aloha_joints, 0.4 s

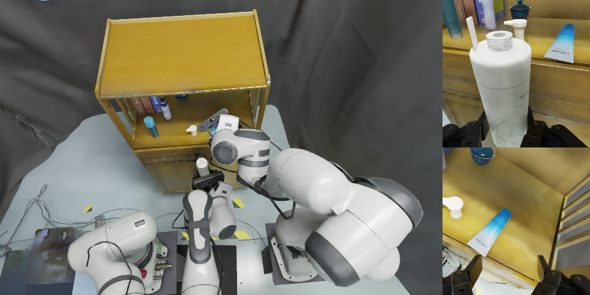R joints 4 -25 32 -159 -51 163 53, 411 -59 152, 66 -5 -75, 34 -86 37, 72. L joints 22 -69 -119 -162 -14 169 -104, 315 47 -17, 87 22 -44, 25 -97 0, 47. Camera -138 -15 1081, 46 -2 -89, -8 -100 -2
[0.377, -1.204, -2.075, -2.827, -0.241, 2.955, -1.809, 0.53, 0.070, -0.434, 0.555, -2.769, -0.895, 2.849, 0.932, 0.82]

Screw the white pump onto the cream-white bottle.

[0.372, -1.221, -2.094, -2.816, -0.295, 2.938, -1.778, 0.08, -0.244, -0.234, 0.832, -2.604, -1.498, 2.992, 1.581, 0.82]
